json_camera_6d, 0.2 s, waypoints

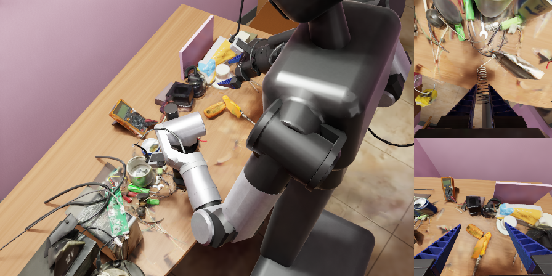R 62 -222 1403, -76 8 65, 36 -77 52, 103. L -49 142 1276, 3 56 83, 25 -81 54, 28. Camera 1218, 0 -56 -83
{"right": {"position": [0.062, -0.222, 1.403], "rotation": [-0.544, -0.627, -0.558, 0.358, -0.775, 0.521], "gripper": 0.103}, "left": {"position": [-0.049, 0.142, 1.276], "rotation": [-0.968, -0.188, 0.166, 0.249, -0.805, 0.538], "gripper": 0.028}}

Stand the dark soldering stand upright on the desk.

{"right": {"position": [0.062, -0.222, 1.403], "rotation": [-0.544, -0.627, -0.558, 0.358, -0.775, 0.521], "gripper": 0.103}, "left": {"position": [-0.055, 0.139, 1.272], "rotation": [-0.961, -0.203, 0.190, 0.275, -0.798, 0.537], "gripper": 0.022}}
